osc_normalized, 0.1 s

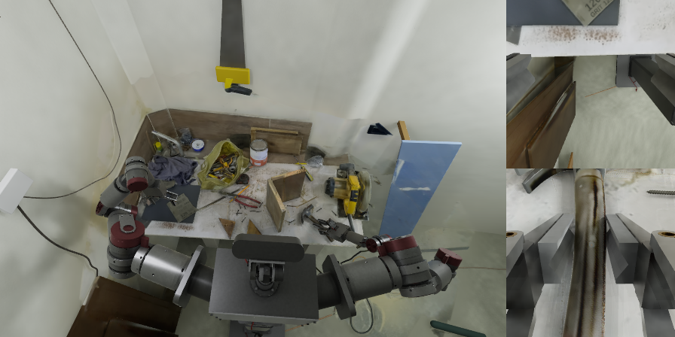R 373 -298 20, 52 52 -68, 71 -71 0, 24. L 321 461 300, 2 -1 -100, -3 -100 1, 82. Camera -183 17 1441, 53 4 -85, 6 -100 -1

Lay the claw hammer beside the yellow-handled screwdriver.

[-0.001, 0.000, 0.017, 0.000, 0.000, 0.000, 0.75, 0.000, 0.000, 0.000, 0.000, 0.000, 0.000, -0.99]
